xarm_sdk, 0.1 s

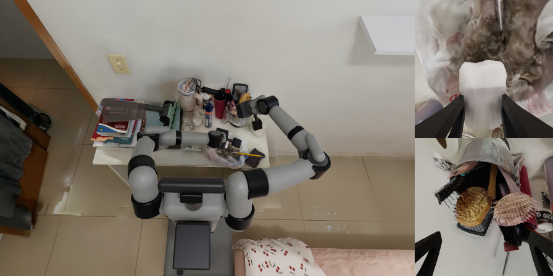R 509 -227 281, 57 7 -82, -31 94 -13, 90. L 400 -107 95, 21 -12 -97, -93 27 -23, 35. Camera -176 -39 1235, 47 1 -88, 4 -100 1
right.set_servo_cartesian([509.0, -226.8, 281.2, -170.7, 33.9, -156.6])
right.set_gripper_position(847)
left.set_servo_cartesian([399.8, -107.5, 95.4, -166.4, -3.1, -107.1])
left.set_gripper_position(330)

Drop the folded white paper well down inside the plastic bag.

right.set_servo_cartesian([509.0, -226.6, 281.1, -170.7, 33.9, -156.6])
right.set_gripper_position(844)
left.set_servo_cartesian([404.0, -112.5, 83.3, -165.9, -3.4, -107.5])
left.set_gripper_position(273)
